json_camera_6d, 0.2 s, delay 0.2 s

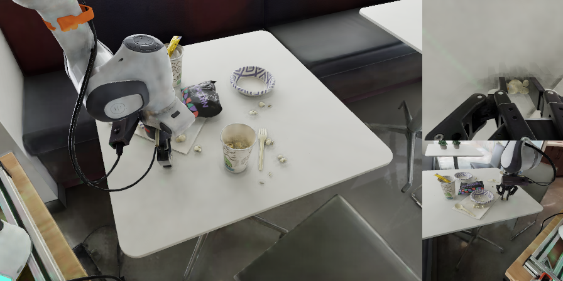R -118 48 780, 0 65 76, -10 -76 65, 32. Camera 637, 0 -66 -75
{"arm": {"position": [-0.118, 0.048, 0.780], "rotation": [-0.995, 0.075, -0.064, -0.098, -0.755, 0.648], "gripper": 0.032}}

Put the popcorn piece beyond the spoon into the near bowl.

{"arm": {"position": [-0.117, 0.039, 0.768], "rotation": [-0.995, 0.070, -0.070, -0.098, -0.753, 0.650], "gripper": 0.030}}
